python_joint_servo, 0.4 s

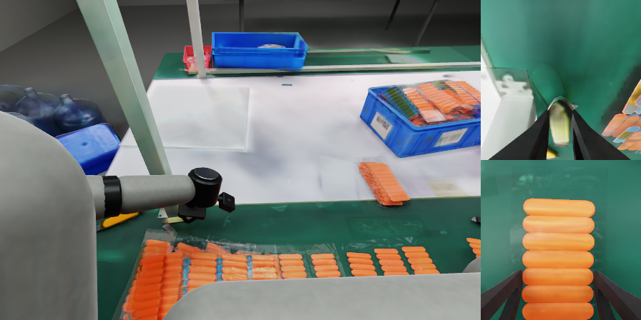R joints 43 37 60 -123 9 66 -52, 263 -546 58, 43 -7 -90, -18 -98 -1, 63. L joints -44 42 -78 -105 -33 67 -69, 422 202 55, -1 31 -95, -100 -5 -1, 19. Torso joints 640. Base. Camera 64 60 636, 71 -1 -71, -3 -100 -1
right.servo_j([0.748, 0.642, 1.048, -2.151, 0.157, 1.151, -0.910])
right.gripper.move(0.063)
left.servo_j([-0.773, 0.731, -1.367, -1.839, -0.582, 1.164, -1.203])
left.gripper.move(0.019)
torso.move(0.640)
base.move(0.000, 0.000, 0.000)

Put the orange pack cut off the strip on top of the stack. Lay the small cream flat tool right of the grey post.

right.servo_j([0.606, 0.670, 0.890, -2.157, 0.143, 1.242, -0.846])
right.gripper.move(0.050)
left.servo_j([-0.807, 0.581, -1.371, -1.731, -0.578, 1.309, -1.303])
left.gripper.move(0.003)
